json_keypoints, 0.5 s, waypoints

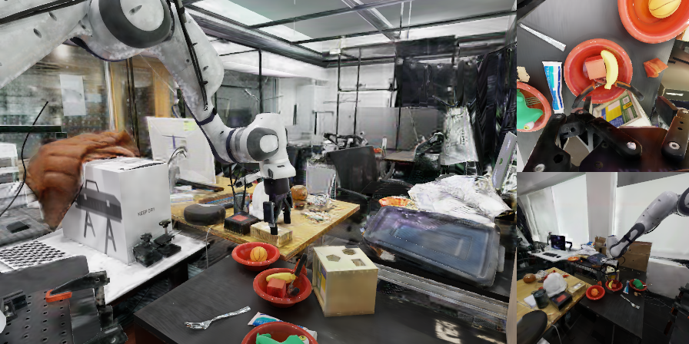R 696 86 204, 5 -9 -99, 91 42 1, 87. Camera 161 -555 557, 56 80 -21, 82 -58 -1
{"arm": {"points": [689.9, 96.6, 323.9, 647.2, 63.5, 204.0, 744.5, 108.7, 204.9]}}

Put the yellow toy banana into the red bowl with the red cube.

{"done": true}
